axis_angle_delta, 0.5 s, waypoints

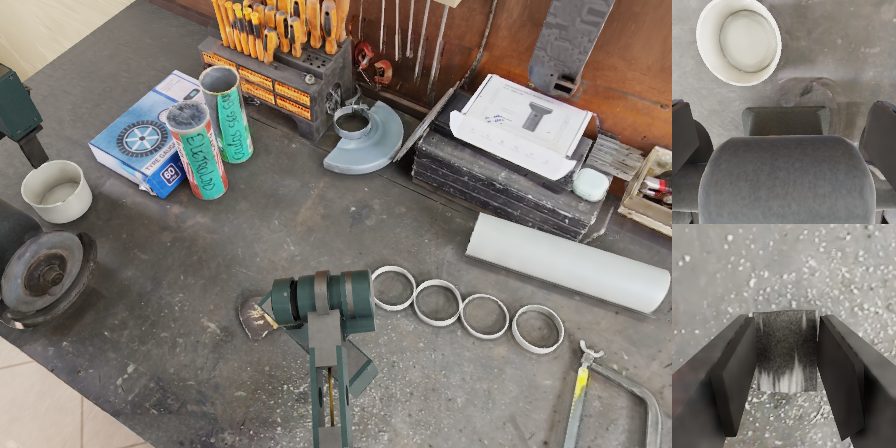R 448 -104 61, 23 -4 -97, -20 -98 0, 29. L 422 423 217, -2 1 -100, 0 -100 -1, 80. Camera 214 -255 813, 47 30 -83, 53 -84 0

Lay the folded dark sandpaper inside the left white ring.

right position: 13.6 -0.8 0.6; rotation: 0.01 -0.06 1.00 16.6; gripper: 2.3
left rotation: -0.11 0.99 -0.12 0.1
